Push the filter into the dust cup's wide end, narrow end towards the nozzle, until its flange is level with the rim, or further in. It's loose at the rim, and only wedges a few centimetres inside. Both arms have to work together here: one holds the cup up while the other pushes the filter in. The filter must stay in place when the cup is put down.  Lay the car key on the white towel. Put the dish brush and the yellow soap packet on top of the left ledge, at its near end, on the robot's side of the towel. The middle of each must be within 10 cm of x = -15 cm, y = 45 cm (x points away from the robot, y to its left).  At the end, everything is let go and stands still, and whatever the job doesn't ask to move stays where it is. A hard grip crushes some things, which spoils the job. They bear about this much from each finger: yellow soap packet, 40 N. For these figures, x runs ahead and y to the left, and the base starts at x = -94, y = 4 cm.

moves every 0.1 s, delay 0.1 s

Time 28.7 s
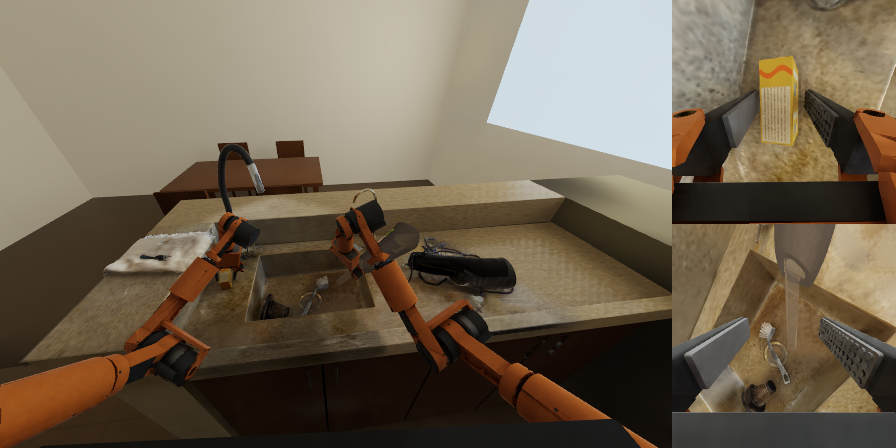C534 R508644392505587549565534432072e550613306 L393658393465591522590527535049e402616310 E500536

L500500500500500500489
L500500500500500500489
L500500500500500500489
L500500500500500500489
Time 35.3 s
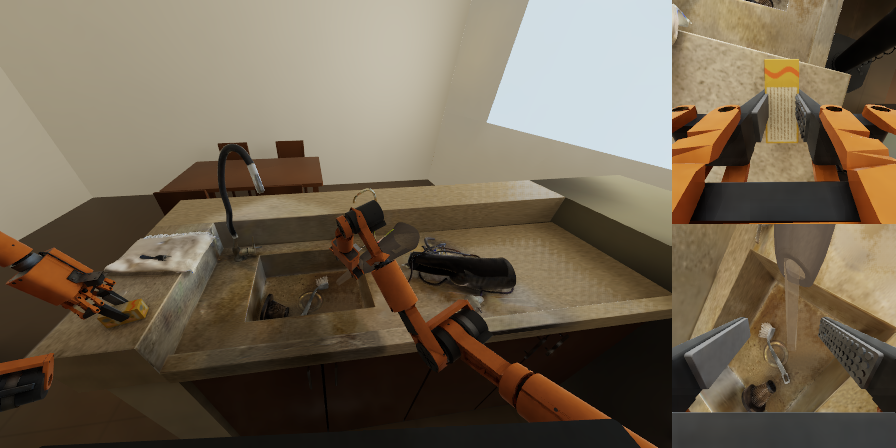C534 R508644392505587549565534432072e550613306 L368622332530595511536499407027e342607281 E500536

L500500500500500500521
L500500500500500500505
hold
hold
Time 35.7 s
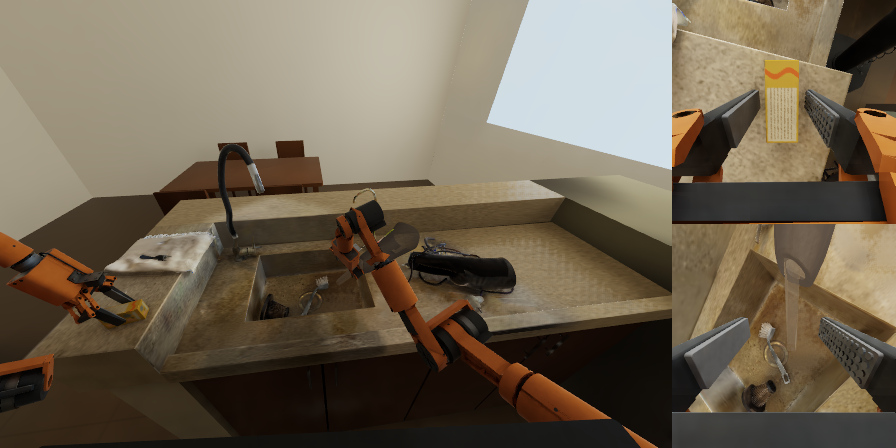C534 R508644392505587549565534432072e550613306 L368622332530595511536499407050e342607281 E500536

hold
L498492500
L497484499
L497481499
L497481499e487481500
L497481499e486480498
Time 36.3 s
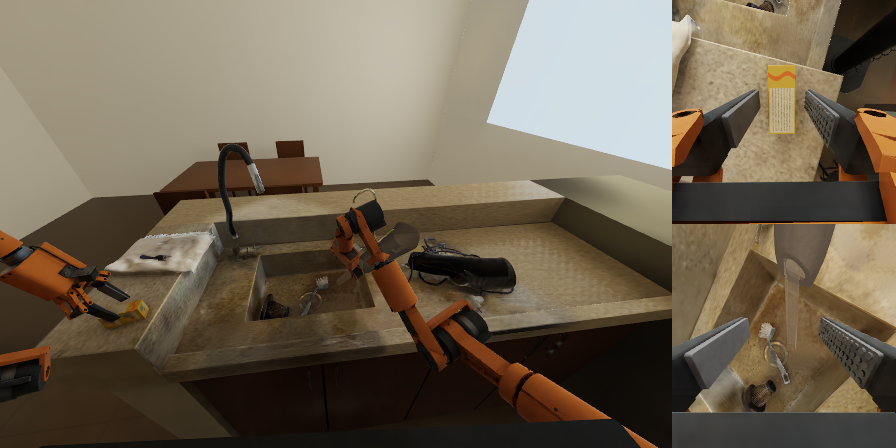C534 R508644392505587549565534432072e550613306 L367616332531595511536499407050e341603283 E500536

L497483499
L498490500
L499497500
hold
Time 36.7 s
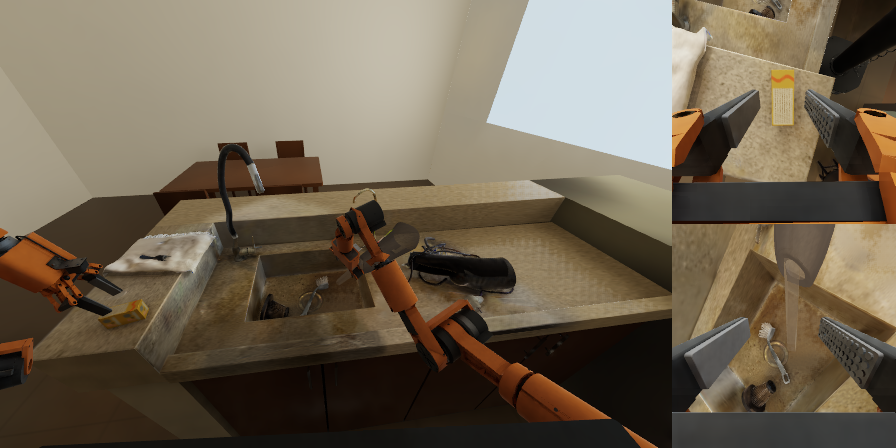C534 R508644392505587549565534432072e550613306 L366611332531595511536500407050e338598283 E500536

hold
L502500502499498499500e502500503
L505502507496494499500e507500510
L509503513493490500500e514498519
L514502518490486501500e520496527
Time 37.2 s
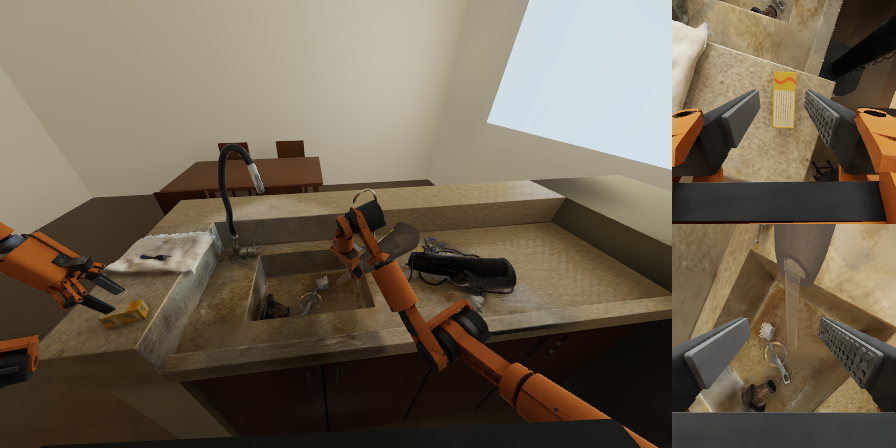C534 R508644392505587549565534432072e550613306 L367611333531595509542495409050e340597286 E500536

L519501522489483503500e526493533
L522498524489482505500e531490536
L523495524489482507500e533486536
L523492523490482509500e534483535
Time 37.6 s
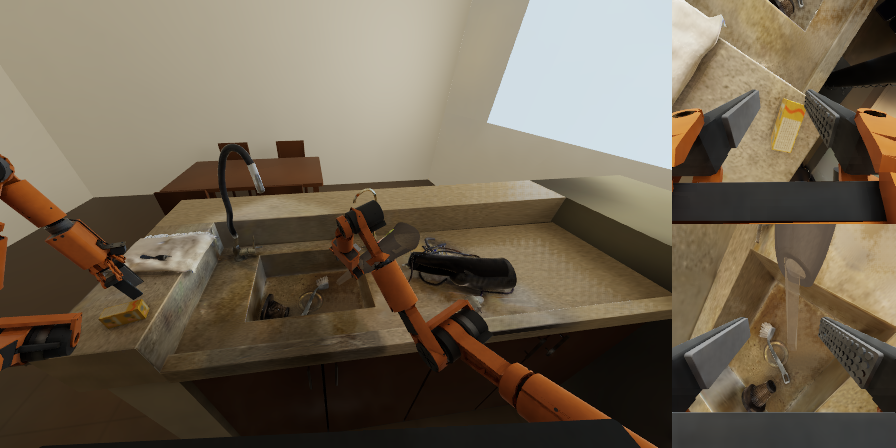C534 R508644392505587549565534432072e550613306 L375612343525597500565484426050e350594299 E500536

L522489520493483510500e533482531
L520487516495485509500e529482525
L515489512497489508500e522485518
L509493508498494505500e514490511
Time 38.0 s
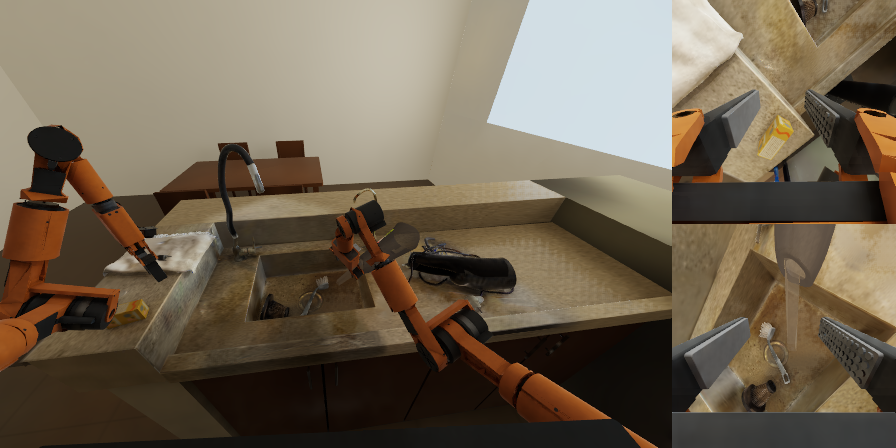C534 R508644392505587549565534432072e550613306 L383608350513599494583486446050e362587311 E500536

L503497503e506496504
hold
hold
hold
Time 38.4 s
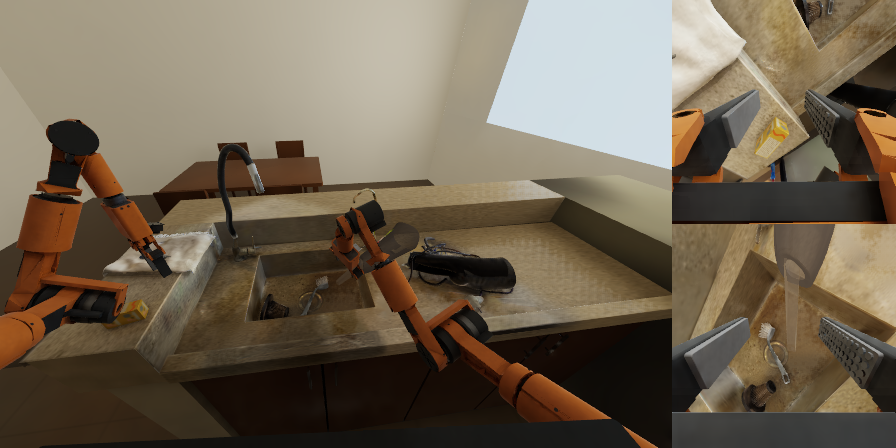C534 R508644392505587549565534432072e550613306 L384606352510599493585488449050e365586314 E500536

hold
L503504502500498501500e503503501
L512517509499495503500e510509502
L524535516499491506500e520517504
L534551521499488510500e529525504
L541561524501487513500e536529503
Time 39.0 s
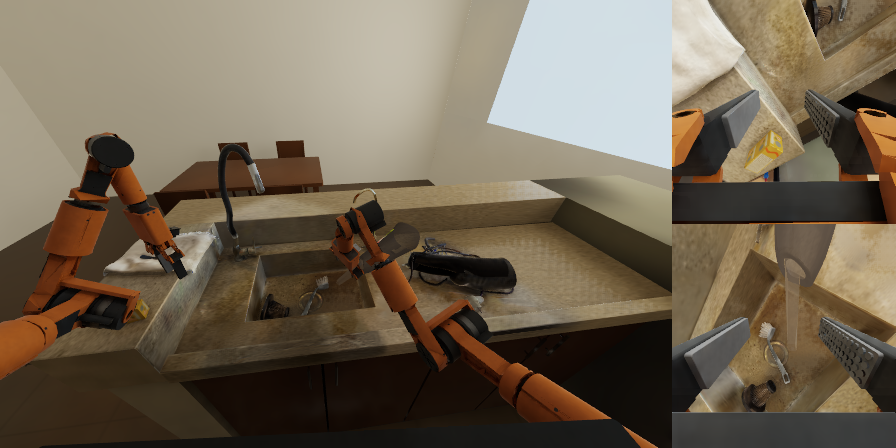C534 R508644392505587549565534432072e550613306 L390616357504600493591494459050e371590315 E500536

L547568524504487514500e542533501
L551569522508489514500e546535497
L555565519511492514500e548534494
L557557517513494512500e547531491
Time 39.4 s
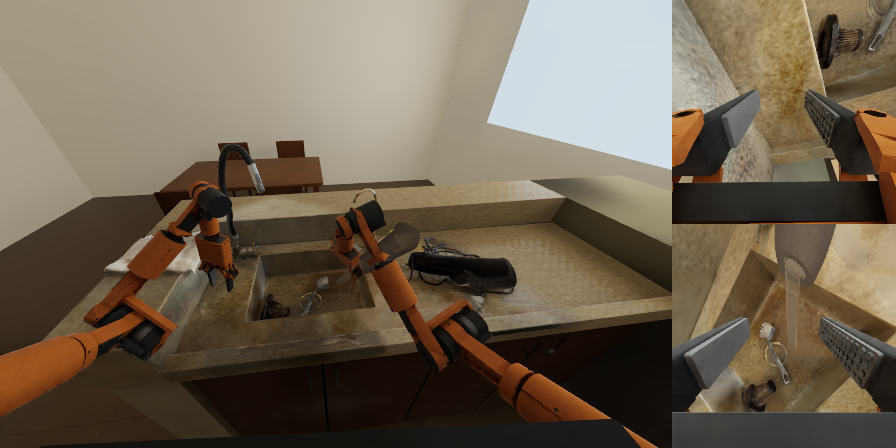C534 R508644392505587549565534432072e550613306 L410643368484599500596516477050e388603316 E500536

L557547514514497509500e544527489
L552536510514500506500e537523488
L543524506512501503500e527517489
L526513503507501501500e516509494
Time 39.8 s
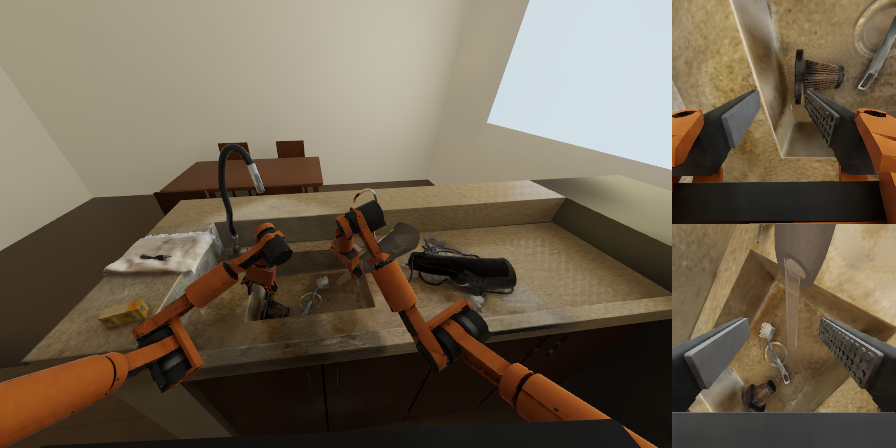C534 R508644392505587549565534432072e550613306 L431661374471594518594531487050e404613312 E500536

L510505501e507503498
L502501500
hold
hold
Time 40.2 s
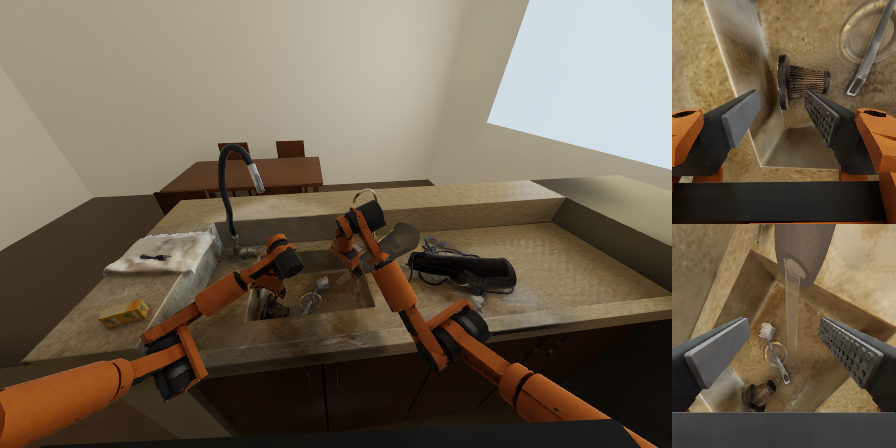C534 R508644392505587549565534432072e550613306 L436664374471593522594532487050e407616311 E500536

hold
R506505504500500500494 L498507503
R513510508500500500494 L496515505
R517512509500501500487 L495518506500499500496
R518513509500501500491 L494519506
R514512509500500500490e516505504 L495515505
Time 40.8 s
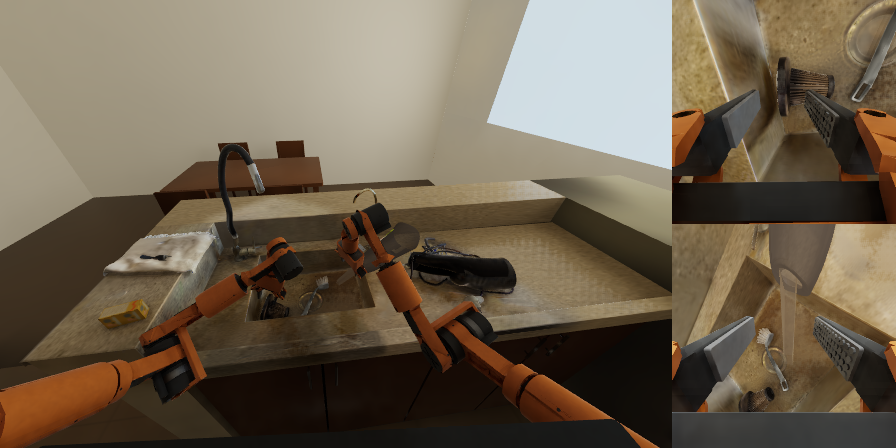C534 R513647395506587550565534432060e553615307 L435669377471593522594532488048e407617310 E500536

R510511508e514504504 L496512504
R507510507 L496511503e503507495
R503511506 L496511502e503507494
R501511506 L497511502
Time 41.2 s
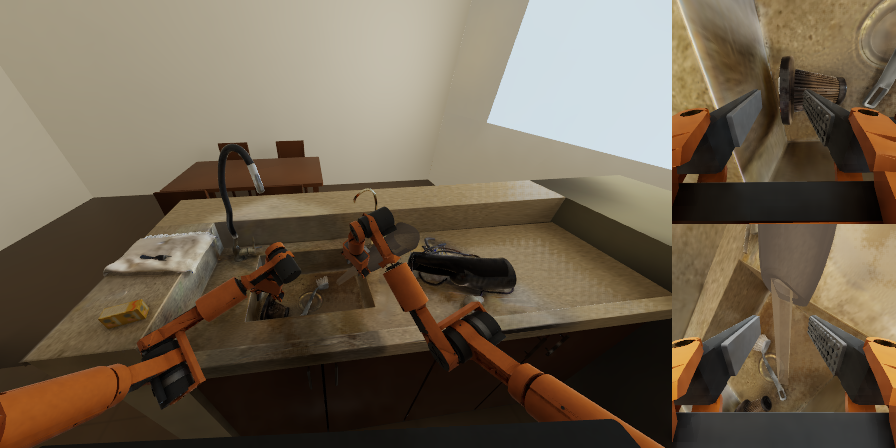C534 R516651398505587549565535432053e558616308 L432674379470593522594533488046e406619309 E500536

R501511506 L497510503
R502511506 L498506501
R501512506
R501511506
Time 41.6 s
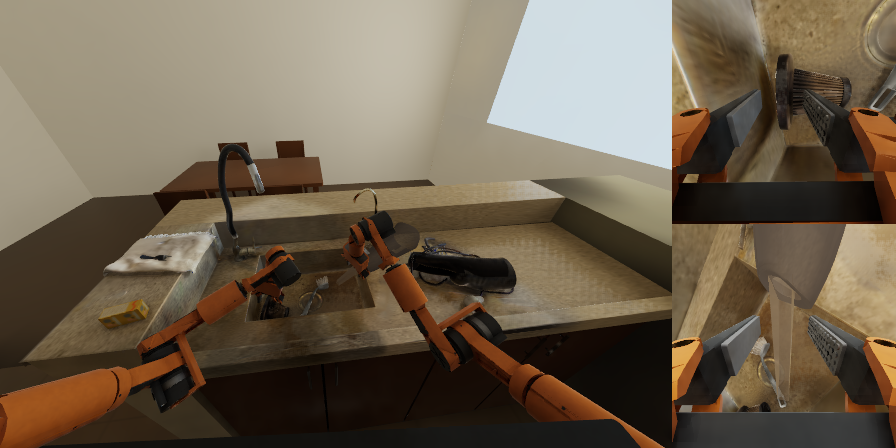C534 R516656401505587549565535432053e558617308 L432677379471593522594532488046e406620308 E500536

R501511506
R501507504500500500460 L500500500500500500460
R500502501500500500460e504500503 L501500500500500500460
R500500500500500500460 L501500500500501500466
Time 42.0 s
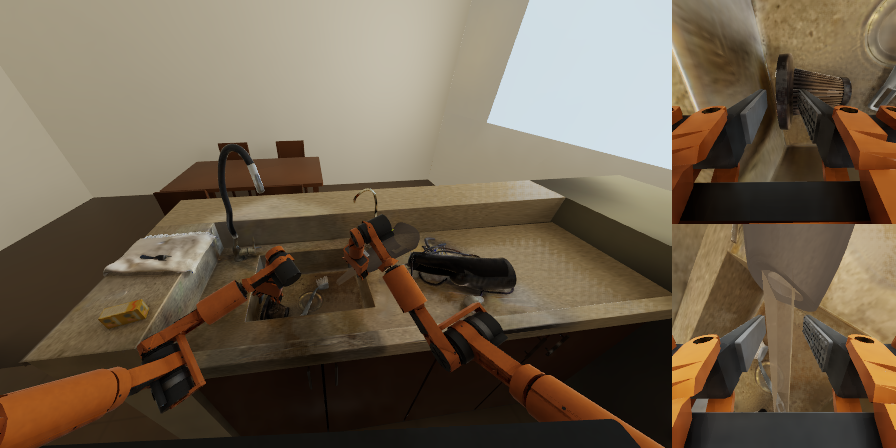C534 R517660403506587549565534432033e559617308 L432677379471593522594532488025e406620308 E500536

R501500500500501500477 L500500500500500500486
R500500500500500500481 L500500500500500500488
R500500500500500500481 L500500500500500500488
R500500500500500500481 L500500501500500500488
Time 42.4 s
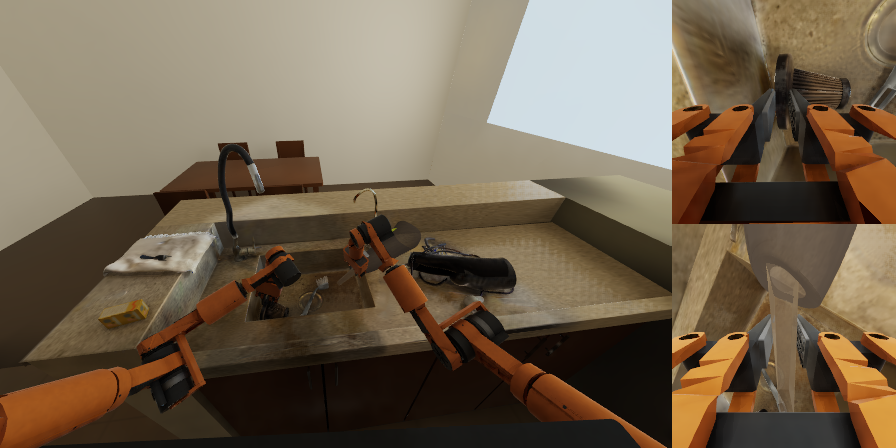C534 R517660403505587549565535432021e560617308 L432677379471593522594532488014e406620308 E500536

R500493500503500502490 L500492500
R500486500505500504490 L500484500
R500484500506500505490 L500482500
R500483501506500506490 L500483501
R500487501504500504490 L500490501
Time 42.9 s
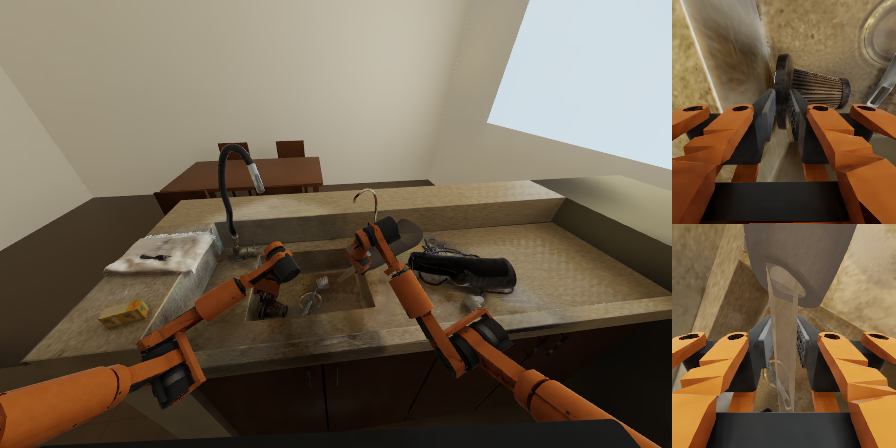C534 R516655402500584555562543434021e562621306 L431672379470593521594533488014e406619309 E500536

R500493500502500502490 L500497501
R500495500502500501490
R500495500502500501490
R500494501502500502490e508501502
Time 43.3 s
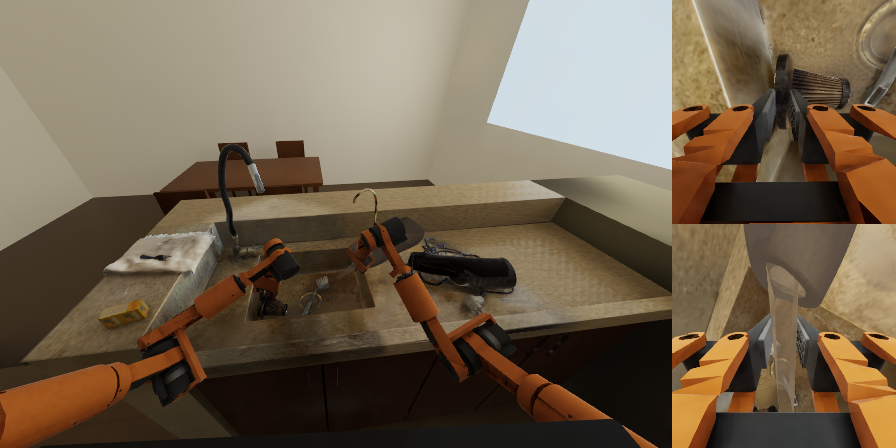C534 R516652402498582557560547436021e563622305 L431671379470593521594533488014e406618309 E500536

R500496501e508501503
R501498501
hold
hold
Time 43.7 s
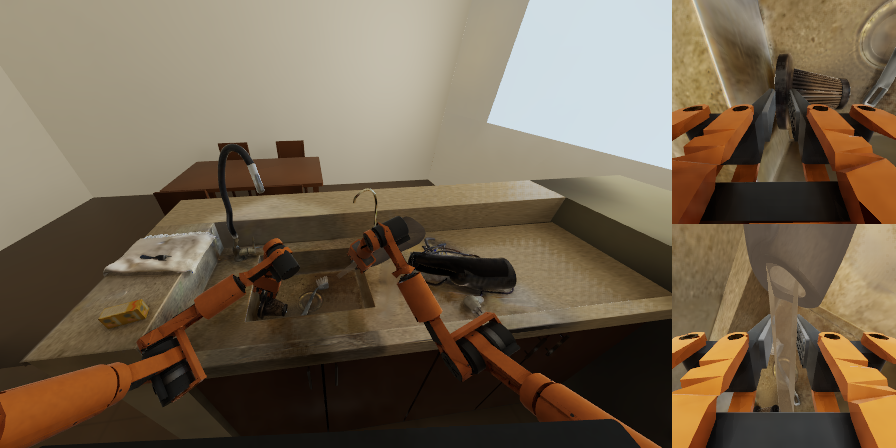C534 R517651403496581558559549436021e565623306 L431671379470593521594533488014e406617310 E500536

hold
L500491500499500499490e500496503
L500466501497499495490e500484512
L501433501495499490490e499469521
L503406497494502487490e498456527
L503392491495507485490e498449528
